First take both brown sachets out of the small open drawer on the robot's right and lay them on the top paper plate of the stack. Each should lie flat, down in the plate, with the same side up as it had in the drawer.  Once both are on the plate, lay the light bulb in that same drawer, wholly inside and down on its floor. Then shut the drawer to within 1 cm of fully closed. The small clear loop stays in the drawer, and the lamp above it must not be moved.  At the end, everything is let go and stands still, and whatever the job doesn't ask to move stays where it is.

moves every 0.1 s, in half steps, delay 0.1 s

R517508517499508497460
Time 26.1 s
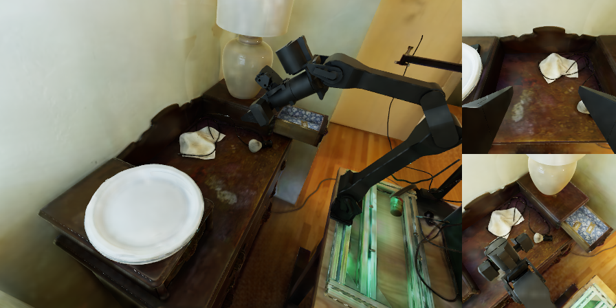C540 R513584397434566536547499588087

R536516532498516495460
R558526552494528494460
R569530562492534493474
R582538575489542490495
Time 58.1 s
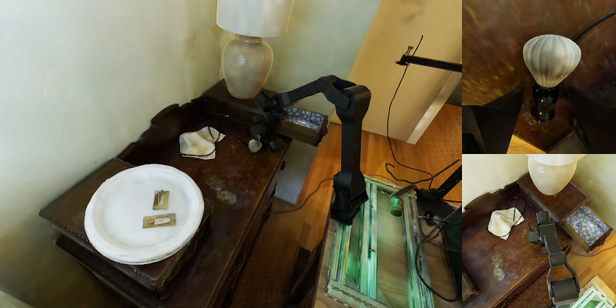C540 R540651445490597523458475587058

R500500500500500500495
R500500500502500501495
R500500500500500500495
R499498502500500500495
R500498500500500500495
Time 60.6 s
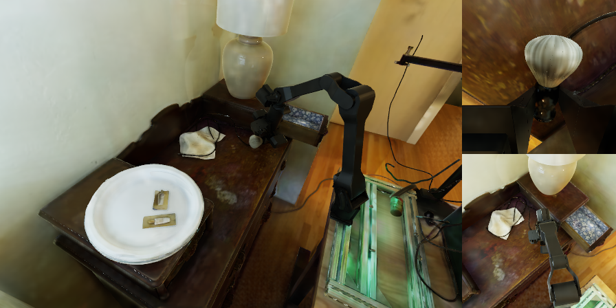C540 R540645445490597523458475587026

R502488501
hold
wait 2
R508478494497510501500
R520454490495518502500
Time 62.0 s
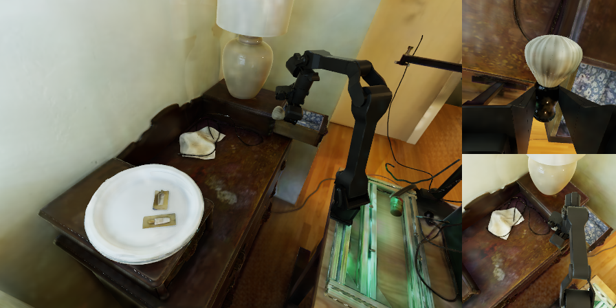C540 R564619452490598517529486595026

R587506590493572521500
R587516592491570520500
R565550582488558509500
R541578571485546499500
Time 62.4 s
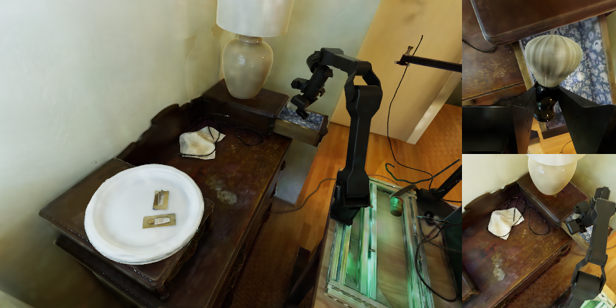C540 R581622470486597518572498569026

R514584545486526493500
R504572525486512491500
R499552510488502492500
R495540507492500493500
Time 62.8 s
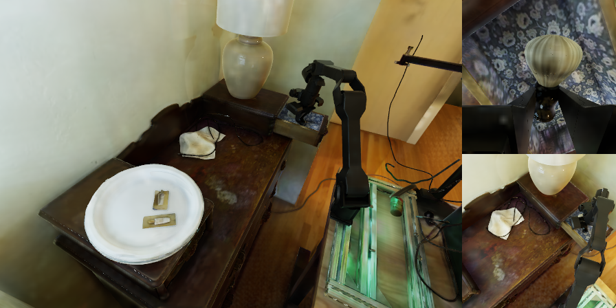C540 R585638477494599510583500556026

R497526503495500496500
R499520502497502497500
R499512502
hold
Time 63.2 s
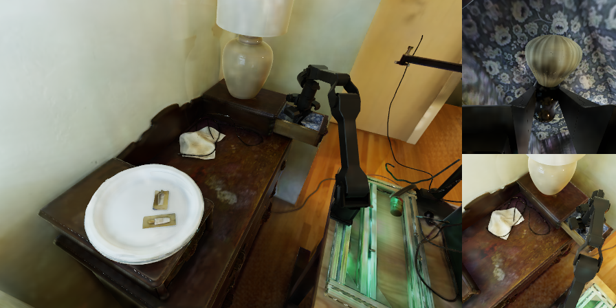C540 R584643478496600506583499556026

hold
hold
hold
R500500500500500500524
R500500500500500500524
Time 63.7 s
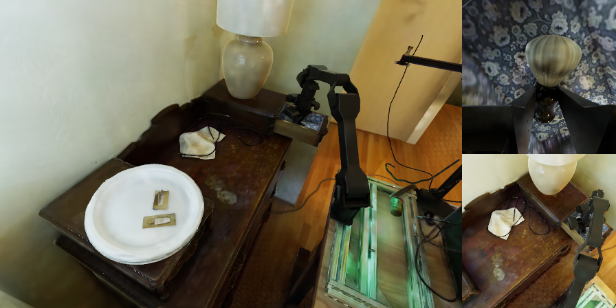C540 R584643478497600506583499556031

R500498500500498500512
hold
hold
hold
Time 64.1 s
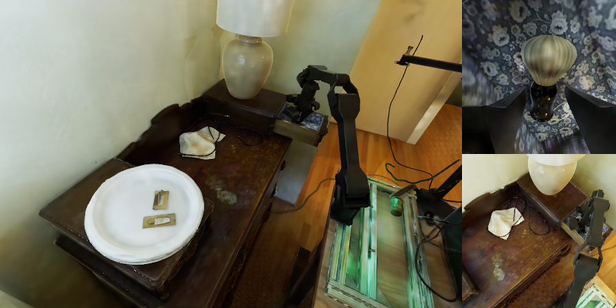C540 R584643478497600506583499556050

hold
R498484499505500504500
R499466497509500505500
R503440499518500510500
R503422497525500513500
R533432480531502513500
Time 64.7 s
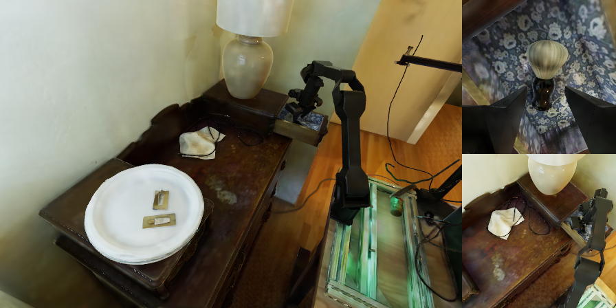C540 R584635478492599514583499556050

R561450460534504512500
R582476448533506507500
R585490445532506505500
R587500444531506502500
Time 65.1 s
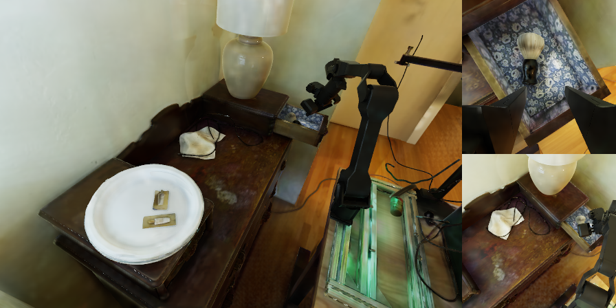C540 R597626470485592537585493552050

R589500444529508502500
R587504444530510500500
R585510445532512499500
R559548459528512499500
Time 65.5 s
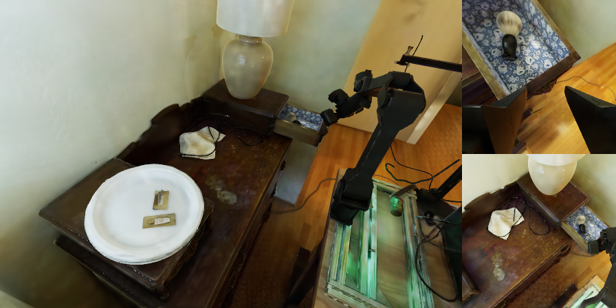C540 R614626459487582556588484544050

R533580471521512501500
R512582485515510501500
R503568492510508501500
R498548499506504500500
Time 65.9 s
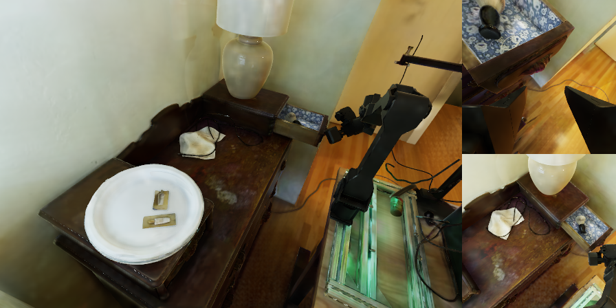C540 R621639454492573568591478534050

R499538497504502501500
R501520498
R499510497
hold
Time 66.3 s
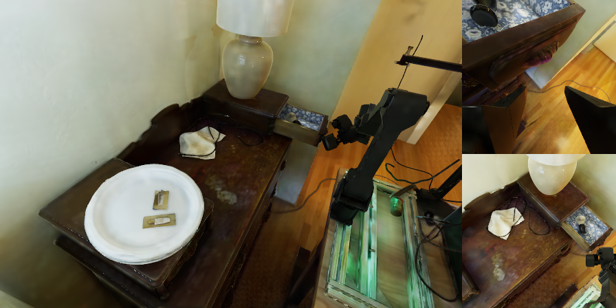C540 R620645453492571570592478533050

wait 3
R487498508504498501500
R472500514508496501500
R467498516510494501500
R472500514508496503500
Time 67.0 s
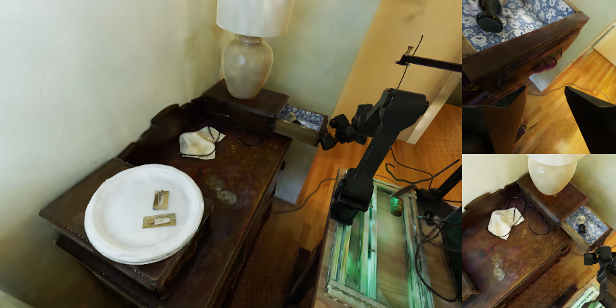C540 R617645455491569572591477534050

R469502515508494503500
R464500519508492501500
R451502525512490502500
R438498531516488503500
